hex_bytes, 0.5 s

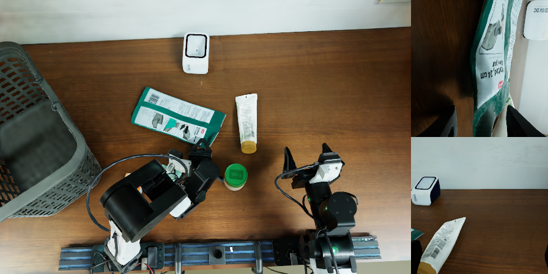R 244 724 231, -13 11 99, 99 2 12, 97. L -29 879 296, 8 45 89, 5 -89 45, 41. Camera 906, -2 94 35, 100 2 0

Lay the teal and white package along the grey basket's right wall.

8008008008008008000007FE8007FF8098037FB952
